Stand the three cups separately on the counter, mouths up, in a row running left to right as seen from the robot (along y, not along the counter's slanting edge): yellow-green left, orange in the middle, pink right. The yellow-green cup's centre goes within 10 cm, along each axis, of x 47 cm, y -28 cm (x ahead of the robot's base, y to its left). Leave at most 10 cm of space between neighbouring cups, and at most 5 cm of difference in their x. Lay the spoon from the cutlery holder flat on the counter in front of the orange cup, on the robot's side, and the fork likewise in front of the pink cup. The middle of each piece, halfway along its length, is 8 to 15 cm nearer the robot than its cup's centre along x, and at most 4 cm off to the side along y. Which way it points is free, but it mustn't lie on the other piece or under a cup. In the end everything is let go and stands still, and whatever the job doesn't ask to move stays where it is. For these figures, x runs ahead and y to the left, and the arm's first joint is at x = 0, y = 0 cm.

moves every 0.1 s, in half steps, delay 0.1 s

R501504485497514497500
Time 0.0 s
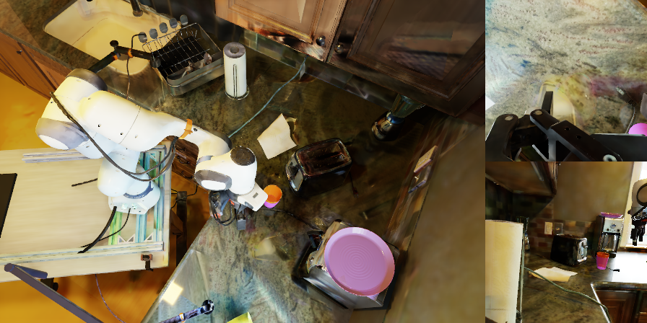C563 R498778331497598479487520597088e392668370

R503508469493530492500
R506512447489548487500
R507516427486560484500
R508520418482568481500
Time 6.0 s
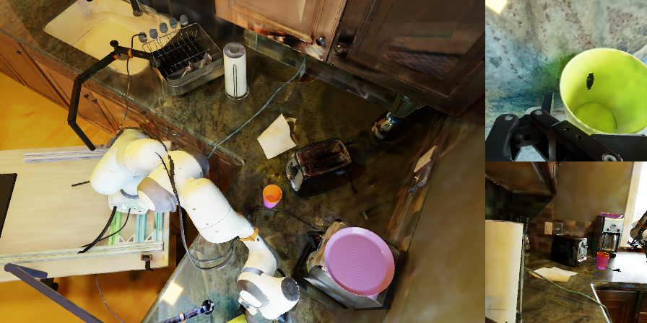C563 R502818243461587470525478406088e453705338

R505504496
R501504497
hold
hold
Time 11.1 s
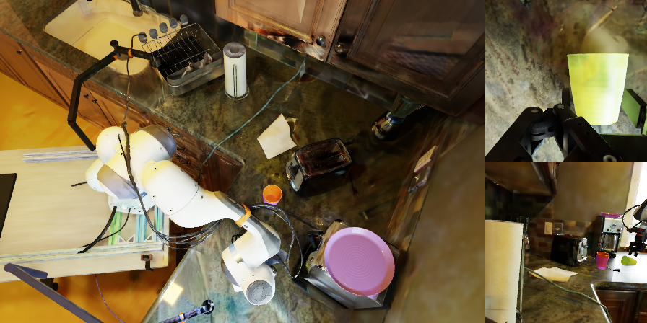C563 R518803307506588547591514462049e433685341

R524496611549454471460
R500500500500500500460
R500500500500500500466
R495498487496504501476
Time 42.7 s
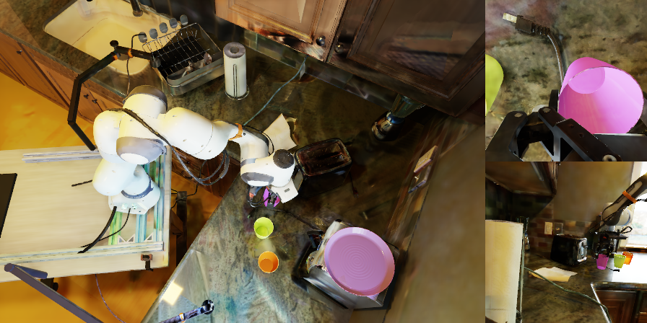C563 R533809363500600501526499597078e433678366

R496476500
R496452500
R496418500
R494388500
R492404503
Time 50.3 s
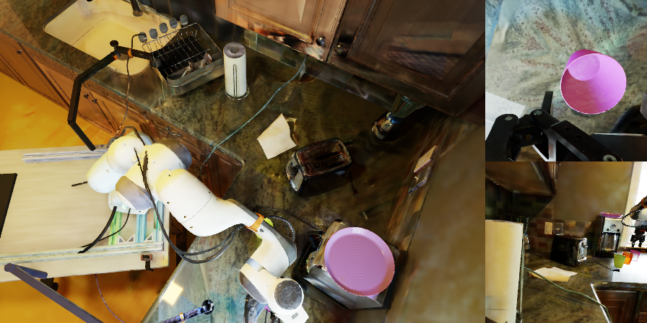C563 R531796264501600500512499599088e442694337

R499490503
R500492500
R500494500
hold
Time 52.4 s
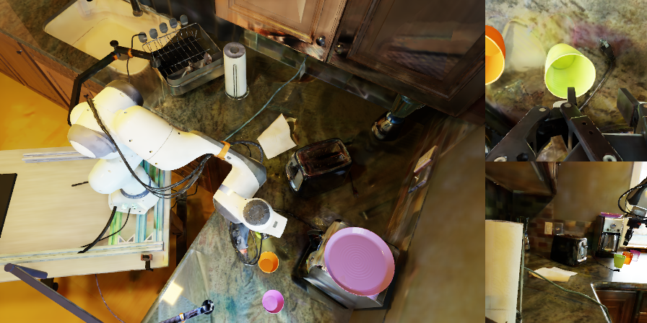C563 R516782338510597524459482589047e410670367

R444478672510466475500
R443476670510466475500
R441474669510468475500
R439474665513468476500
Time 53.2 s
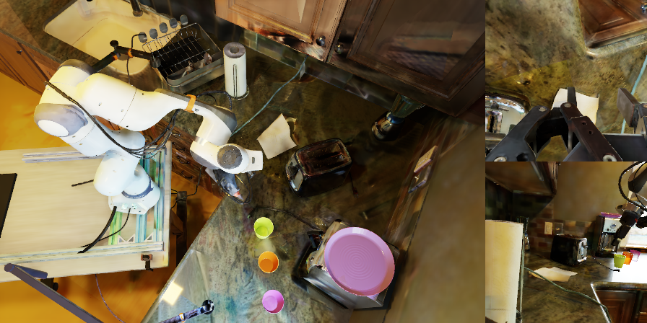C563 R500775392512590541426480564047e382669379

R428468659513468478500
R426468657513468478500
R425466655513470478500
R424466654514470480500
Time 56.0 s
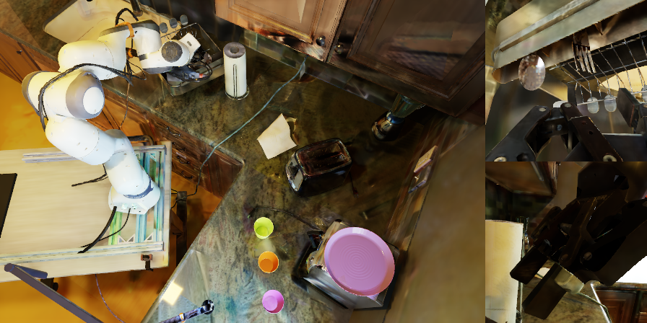C563 R439764512499574567400499500047e381669382

hold
hold
hold
hold
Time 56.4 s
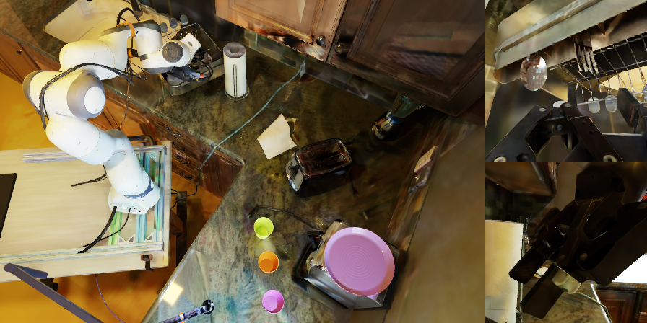C563 R439765512499574567400499499047e382669383

hold
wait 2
R503518503
R509536507
R508552516
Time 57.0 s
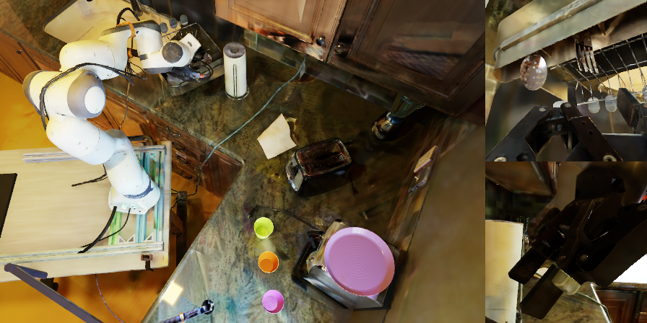C563 R439766512500574568400500499047e384669384

R505562526498498501500
R502564533
R500562540
R499554539
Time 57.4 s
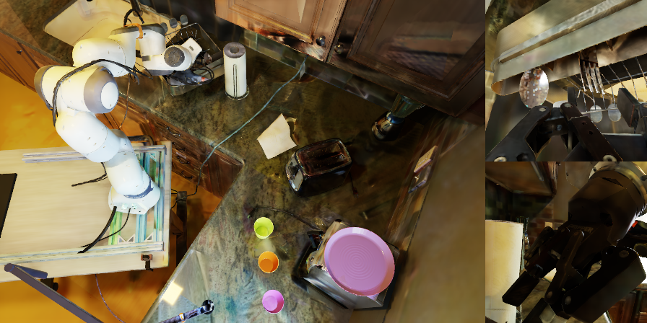C563 R440774515500574567400501499047e392670388

R500546536
R499530526
R496518518
R494508513
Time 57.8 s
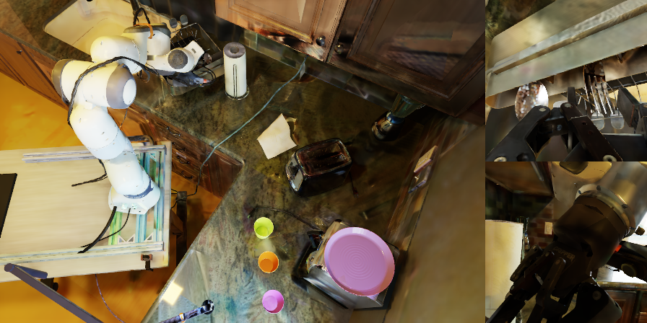C563 R441780518499574567400500499047e400671393

R493502509
R491500505
R491500503
R494500502
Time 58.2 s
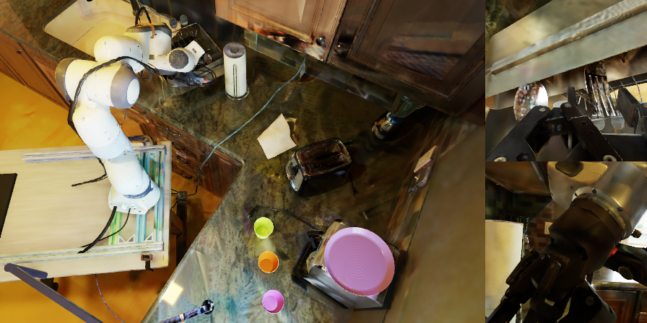C563 R440780519499574567400500499047e401671393

hold
hold
R504502499
hold
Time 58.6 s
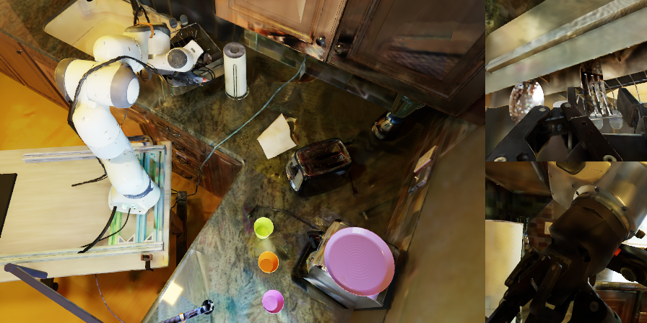C563 R440780519499574567400500499047e401671394

hold
hold
R498500501500498500460
R498498501500498500460
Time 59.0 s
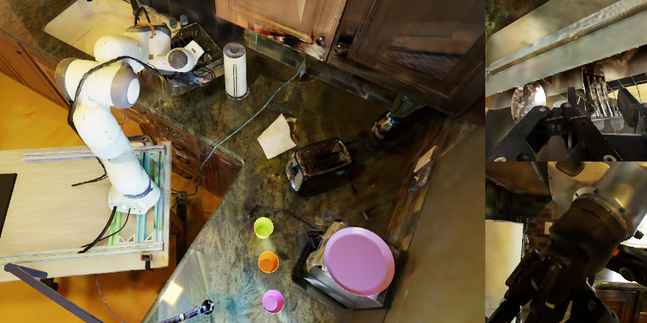C563 R440780519499574567400500499044e401671394

R498498501500500500460
R500498500500500500465
R500498500500500500472
R500498500500500500472
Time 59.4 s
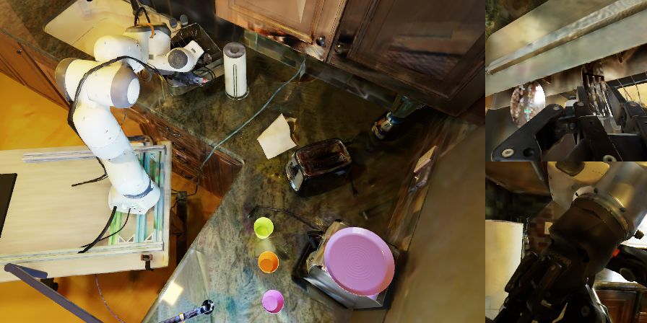C563 R440780519499574567400500499028e401671394

R500480500500500500472
R500462500
R499434498
R496410495
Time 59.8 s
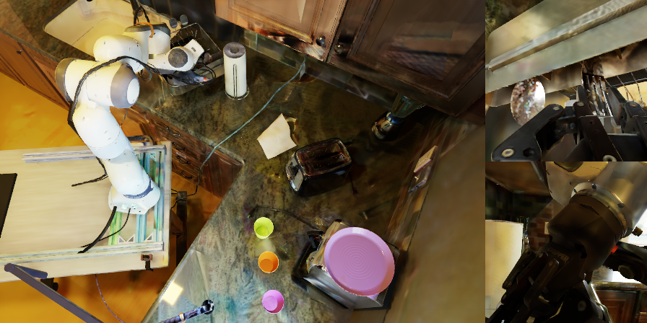C563 R441777520499574567400500499028e399670392

R497390491
R496380484
R497384480
R497390475
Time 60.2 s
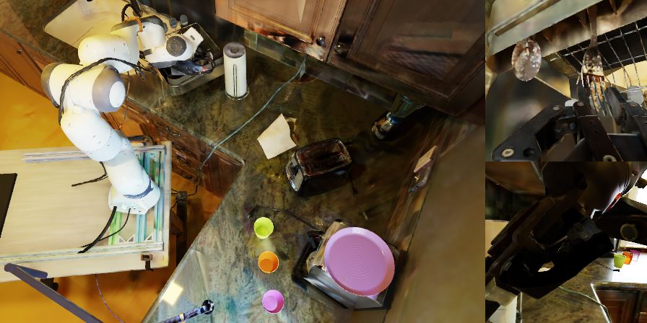C563 R440761522498573569400500498028e391669387

R499428475
R500464477494502502490
R501492478494502502490
R501508480492502503490
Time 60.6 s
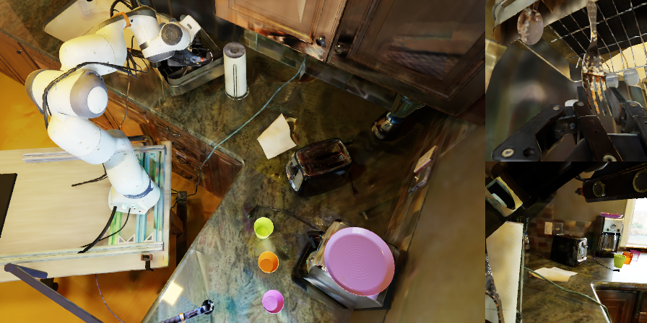C563 R440750522499572570400501498028e383669383

R504512482492502503490
R502510482492502503490
R503508484494500500490
R500504487
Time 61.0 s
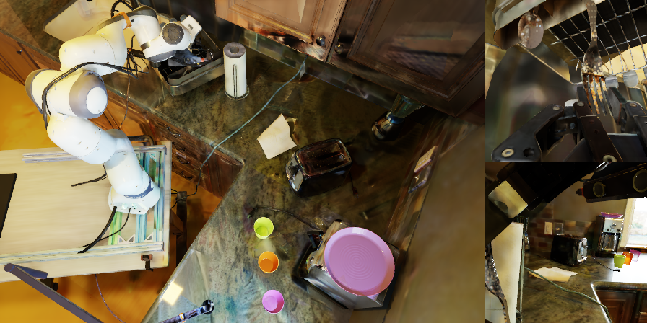C563 R440752520498573568400499498028e383669383

R497502491
R496500495
R495500498
hold
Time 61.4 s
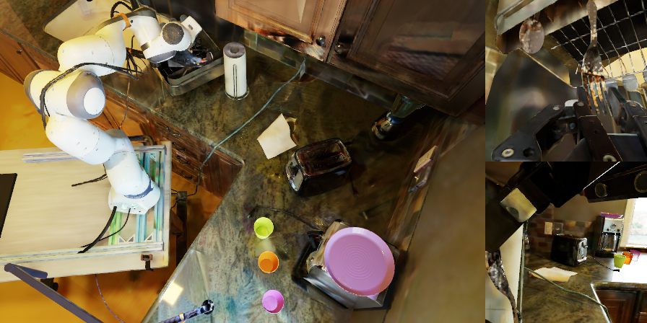C563 R440752519498574567400499498028e382669383

hold
hold
hold
hold
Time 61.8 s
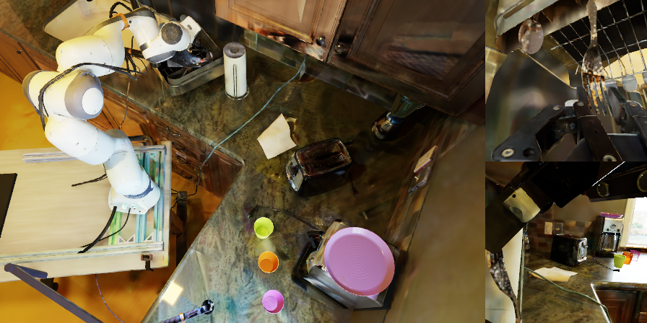C563 R440752519499574567400500498028e381669382

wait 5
R516500468496506501490
R533500434492512501490
R555500384485520501490
R569496347481526501490
R574496326479528501490
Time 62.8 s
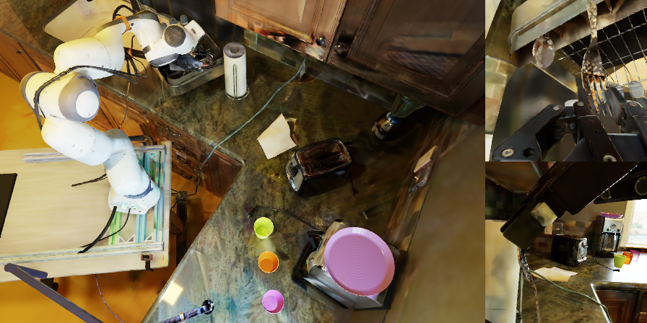C563 R447753508501578562400498505028e376670379

R575496317479530501490
R576502319479532501490
R578506324480532503490
R583514333481532505490
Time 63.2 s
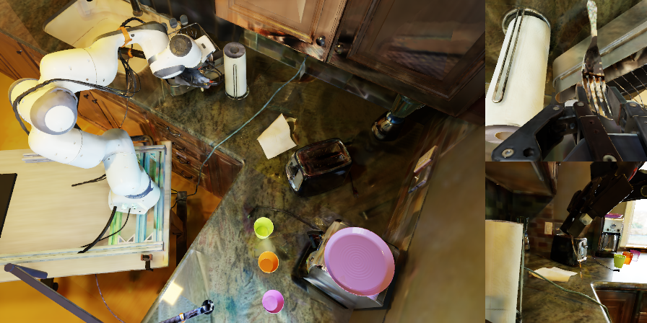C563 R461754482509585552402498520028e366673375

R588520340481530505490
R593528348481530507490
R598534355484530508490
R599538359484528510490
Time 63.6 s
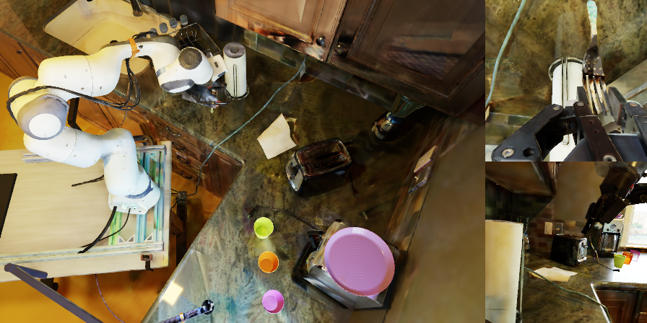C563 R476758457514590540407499536028e364674376

R599542363483526511490
R597546364483522513490
R593546365481518513490
R588544363481512513490
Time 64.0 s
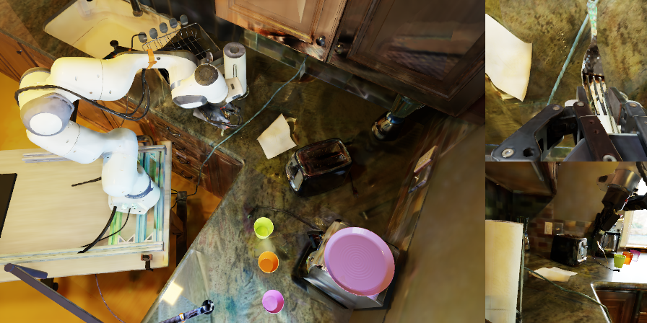C563 R490765432515595528413500548028e370672380

R586542362479506512490
R580542358479500512490
R575544355479494512490
R564544351477488513490
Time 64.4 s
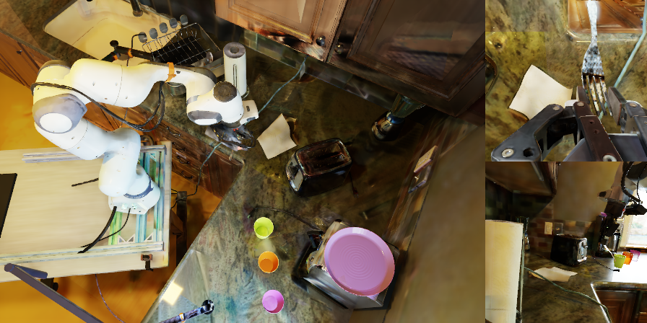C563 R500772408511598514415503552028e380670381

R557544347477484513490
R548544346475478513490
R541546344475474513490
R533546341475470513490
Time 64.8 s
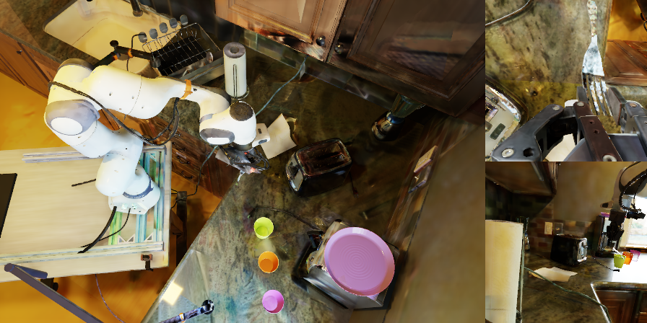C563 R506779381505600499411505546028e391668379

R526546339473466514490
R519546337473462514490
R515546337473458512490
R509546339473454512490
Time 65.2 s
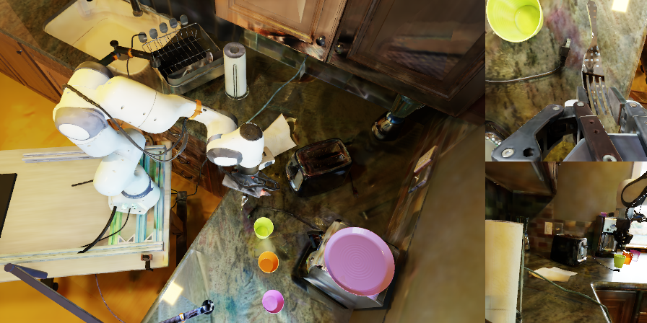C563 R506785354498598482405504530028e400668376

R506546338473450512490
R501548340473448512490
R494550340473446512490
R488552340474444512490
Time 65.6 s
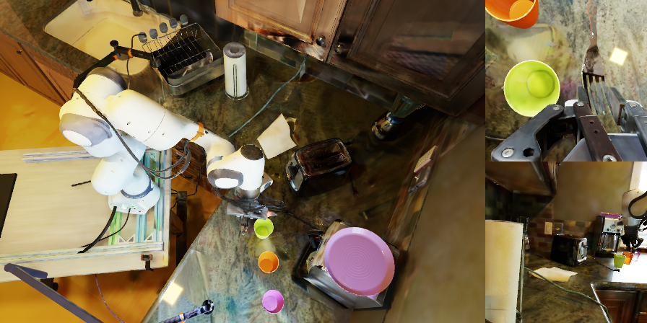C563 R504790326497593464400499507028e405669371

R484554342474444512490
R483554344475444513490
R482556347475444513490
R484560348475444513490
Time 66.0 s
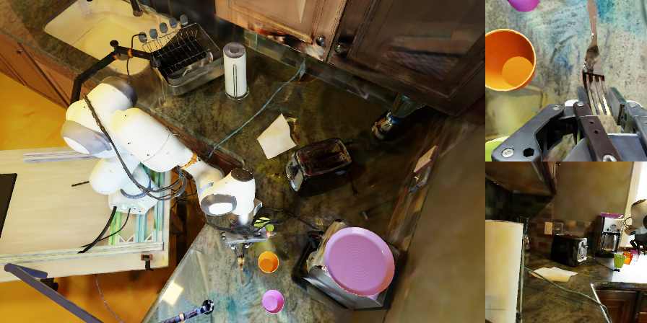C563 R499796298501585448402490483028e411670364

R487562349475444513490
R498582367481454511490
R508600384488462509490
R523606423495476504490
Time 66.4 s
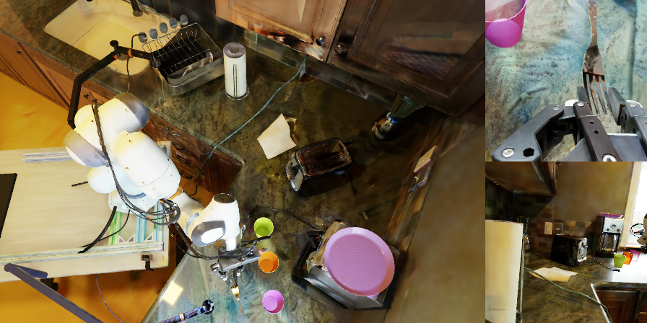C563 R493803274508577437410478462028e417674355

R531608452501484502490
R535592479504490499490
R536576493506492498490
R530550502508494497490
